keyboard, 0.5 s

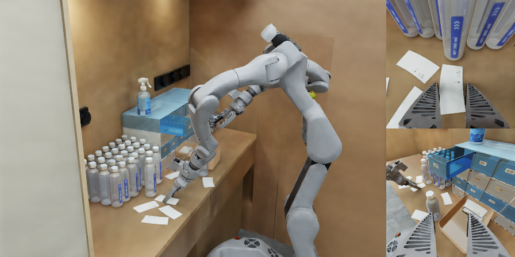R 148 729 2078, -71 65 -27, -35 0 94, 77. L -119 973 1681, -51 83 24, 43 0 90, 64. Camera 991, 0 34 94, 100 0 0

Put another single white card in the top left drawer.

R> x1 L> d3 x11
